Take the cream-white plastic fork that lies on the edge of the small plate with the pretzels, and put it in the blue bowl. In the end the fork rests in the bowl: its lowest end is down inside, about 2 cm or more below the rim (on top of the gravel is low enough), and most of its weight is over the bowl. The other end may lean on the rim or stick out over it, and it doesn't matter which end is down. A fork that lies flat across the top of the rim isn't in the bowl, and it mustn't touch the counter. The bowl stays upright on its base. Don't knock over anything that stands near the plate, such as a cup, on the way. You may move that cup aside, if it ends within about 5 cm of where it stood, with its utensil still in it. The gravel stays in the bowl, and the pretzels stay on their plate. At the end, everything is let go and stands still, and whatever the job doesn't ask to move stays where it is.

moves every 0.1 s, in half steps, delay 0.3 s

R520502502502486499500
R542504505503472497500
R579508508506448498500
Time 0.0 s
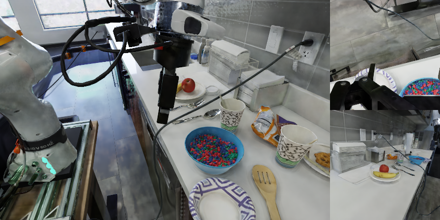C532 R494560336480596482498518598088e394458363

R607512509507430497500
R627514508509420498500
R636516506509416498500
R640516505509414498500
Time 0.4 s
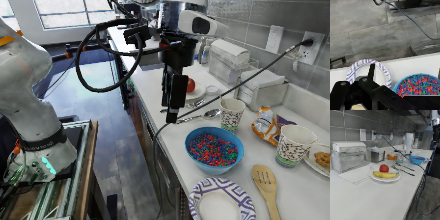C532 R502561338485597481479515597088e398459363

R642516507510412500500
R641514509512412498500
R642514511512412498500
R642514511510414497500
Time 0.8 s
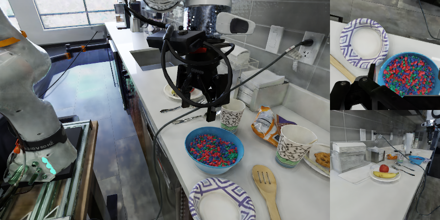C532 R520563339496598481440513579088e409459363

R642514511510414497500
R642516511510412497500
R644516510510412497500
R646516509510412497500
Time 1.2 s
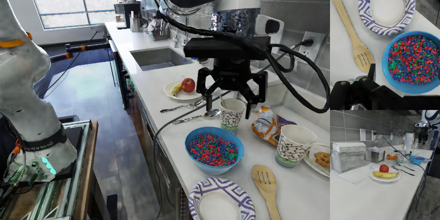C532 R538565342504599486412511547088e422462363

R647518507512412496500
R637516508512420496500
R627516508510428497500
R602514508509442498500
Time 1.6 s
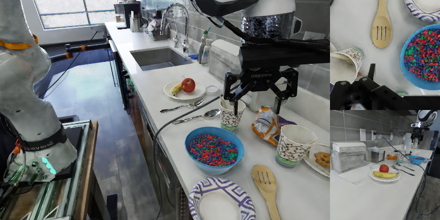C532 R557567344510599494401511505088e435468363

R582510509508452501500
R559506509507464502500
R543502506507474502500
R528500506507484502500
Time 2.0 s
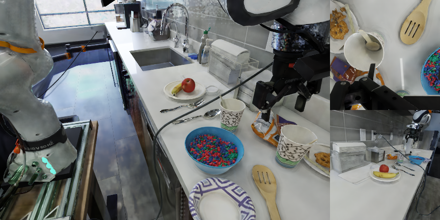C532 R573570345514599501405513472088e447476361

R517498505507490502500
R509498505507494502500
R504498505504494502500
R504500505504496502500
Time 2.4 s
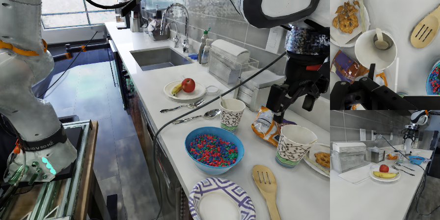C532 R576570345514599502407514466088e451479360

R502500506504496502500
R503500503504496502500
hold
hold
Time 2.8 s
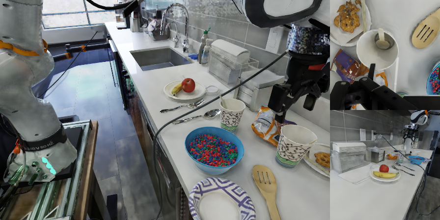C532 R577570345513599503407514465088e451479360

hold
hold
hold
hold
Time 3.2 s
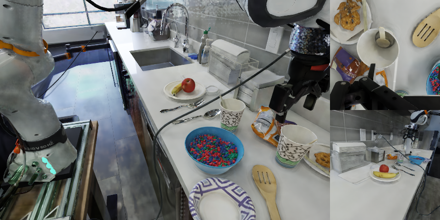C532 R577570345513599505408514464088e452480360

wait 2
R504528502500500500460
R508556501501500502460
R513574503501500502460
R517578502502502499463
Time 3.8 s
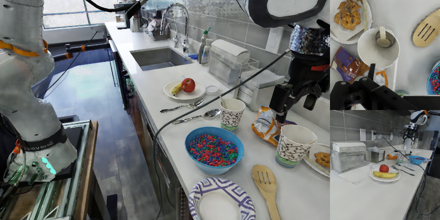C532 R577571346512599505408513464080e453481360

R523568500499502496474
R522554498498500494484
R520540499499500493495
R517530499499500493500
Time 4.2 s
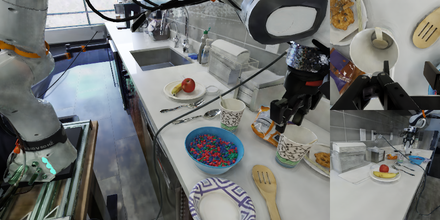C532 R577582346510599506407511464040e456484359

R514524499
R514520499
R513518500
R513518500
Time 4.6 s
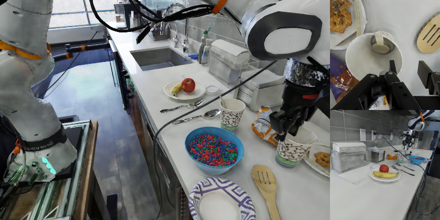C532 R578587346510599506407511464038e458486359

R513520500
R512518498
R512512498
R512508498
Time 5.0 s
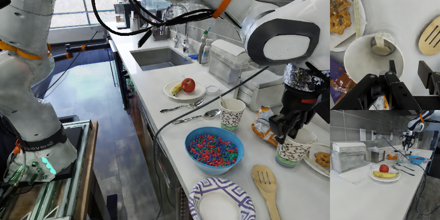C532 R579589347510599506407512464038e459487359

R510504500
R510502500
R510502500
R507502499
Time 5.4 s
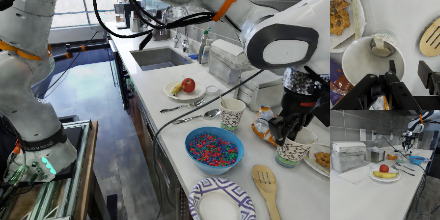C532 R579590347510599506407512464038e460488359

R502504499
hold
R497502500
R496500501
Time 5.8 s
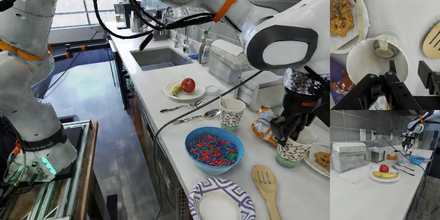C532 R581590346512599506408514464038e460488359

R496500501
R496498501
R496498501
R497496500
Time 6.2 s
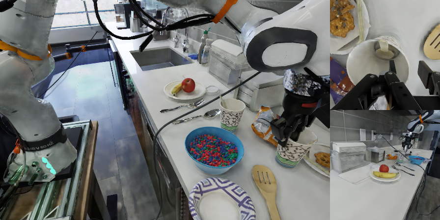C532 R581591346513599506408514464038e460488359

R497496500
R497496500
R497496500
R497496500
R497496500
R497496500
R496498501
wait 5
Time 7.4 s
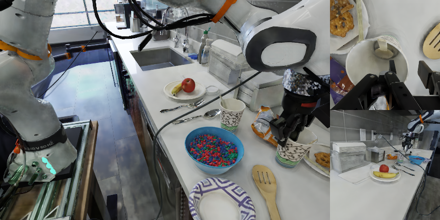C532 R580591346513599506408514464038e459487359

hold
R503500500500500500462
R503500500500500500462
R503500500500500500465
R503500500500500500475
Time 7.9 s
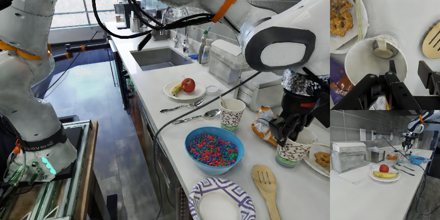C532 R580591346513599506408514464030e459487359

R502500499500500500485
R502500499500500500495
R502500499500500500495
R502500499500500500495
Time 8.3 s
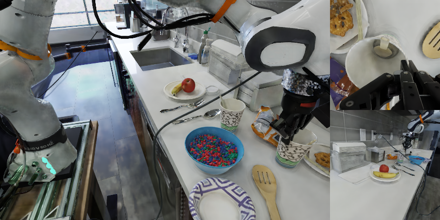C532 R580591347513599506408514464005e459487359

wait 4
R501494489
R499490480
R498490468
R497490464
R496494467
R496496473
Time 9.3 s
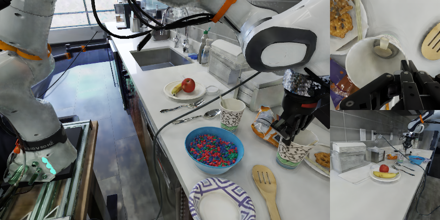C532 R580590344513599505408514464005e459487358

R496496480
R497496487
R497500490
R497504490
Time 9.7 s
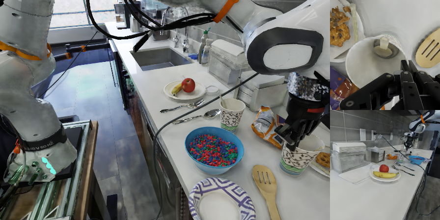C532 R579590339513599505408514464005e459487356

R497506490
R498506494
R497506497
R500506500
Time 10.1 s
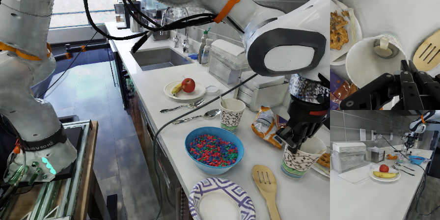C532 R579590337514599505408515464005e459487356

R498506501
R498506501
R498506501
R498506501
R498506501
R498506501
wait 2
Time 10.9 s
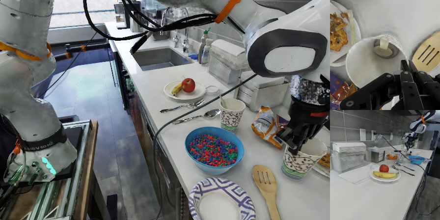C532 R579590336513599506408514464005e459487355

hold
hold
R503500500498500501533
R503500500498500501533
R504500499500500500531
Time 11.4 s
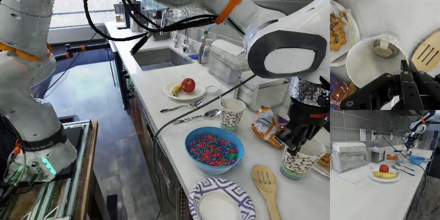C532 R579591337513599506408514464005e459487355

R504500499500500500521
R503500500500500500512
R502498499
hold
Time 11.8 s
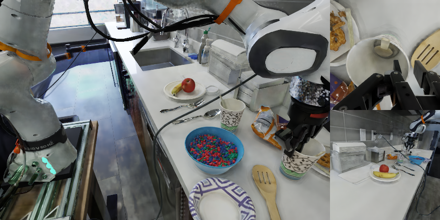C532 R579591337512599506408513464037e459488355

hold
hold
hold
hold
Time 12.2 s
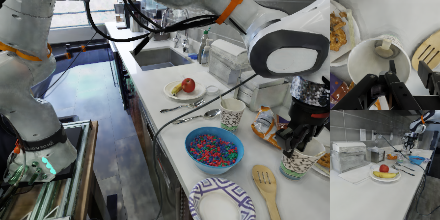C532 R579591337512599506408514464038e459488356

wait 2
R498460507494500499500
R498420517492500499500
R508422542482500499500
R515436563472502500500
R523464579466504499500
R515486560473504499500
R520496556470504498500
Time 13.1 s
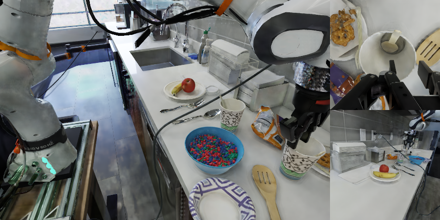C532 R582582341513599501409513461038e458487358

R527498550469506497500
R538498557463506496500
R531500545472506497500
R537508550471504495500
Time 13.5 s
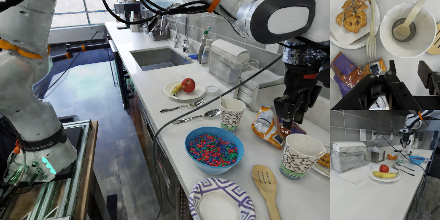C532 R585580354513598487409507459038e459487367

R545516549468504495500
R551520551465504495500
R550546534469506494500
R550566511477506493500
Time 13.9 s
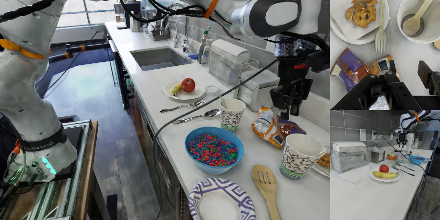C532 R589581364514596474409502458038e463492374

R544578485482506494500
R538560474487504493500
R534548472489504493500
R532536476492502491500
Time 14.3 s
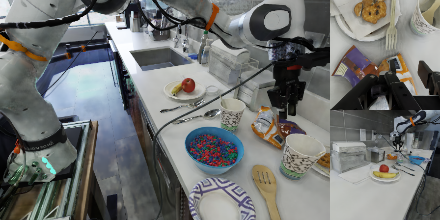C532 R593591367513593465409497458038e467500378

R531530481495502491500
R529528482497502490500
R527526483497502490500
R526522487497502490500
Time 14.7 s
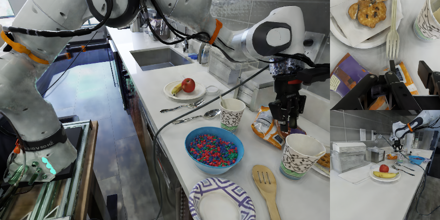C532 R594598364512592462409495459038e470506378

R524520488497502490500
R522518490497502490500
R522518490497502490500
R522516490498500491500
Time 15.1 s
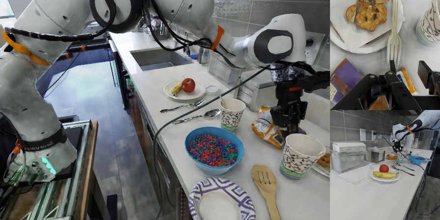C532 R595601363512592462409496459038e471508378

R522512492498500491500
R521506494498500491500
R520502496498500491500
R519500498498500491500
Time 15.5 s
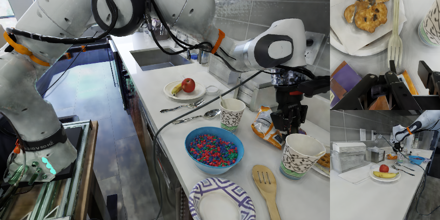C532 R596603361512592462409496460038e472509377

R517500499498500491500
R517502499498500491500
R514502499497502493500
R507504499
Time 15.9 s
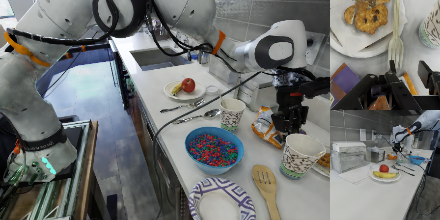C532 R596603361513592462409496459038e472510377

R504502502
hold
hold
hold
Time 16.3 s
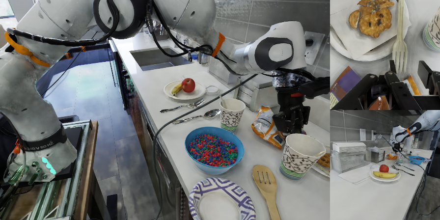C532 R598604361516591461408499460038e473510377

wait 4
R500510497501502502500
R503520495501504502500
R505526493503506500500
R504528492503508500500
R505524491503506500500
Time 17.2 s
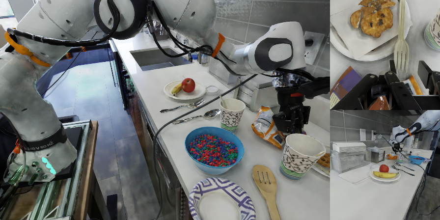C532 R599605361516590461408499461038e473512377

R505522491
R504518492
R505516493
R505514493
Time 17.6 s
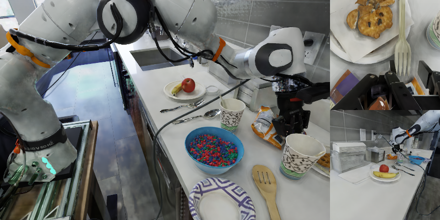C532 R599608360515590460407499463038e474514377

R505510496
R503506497
R503504500
R503502500
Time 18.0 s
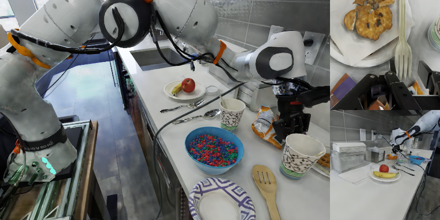C532 R599610359515590460407499463038e474515377

hold
R501504502
R500504503
hold
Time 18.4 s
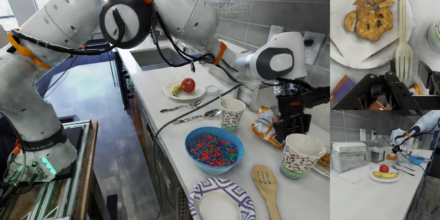C532 R600610359515590460407499463038e475516376

hold
hold
hold
hold
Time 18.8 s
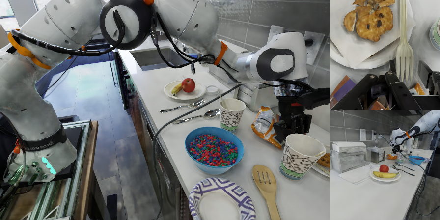C532 R600610359515591461407500464038e475516376

hold
R499500498498498501462
R499500498498498501462
R499500498498498501465
R499500498498498501475
R499500498498500501476
